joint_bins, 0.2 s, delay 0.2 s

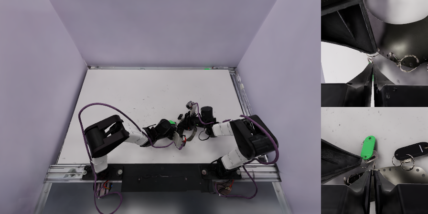R joints 16 92 23 32 -41 4, 266 -112 29, 39 79 -47, 67 -60 -45, 2. L joints -60 108 43 33 0 62, 253 -76 33, 41 -73 -54, -64 19 -74, 3. Camera -110 11 854, 52 -1 -86, -1 -100 0

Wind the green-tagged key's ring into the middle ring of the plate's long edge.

128 128 128 128 128 128 0 128 128 128 128 128 128 0
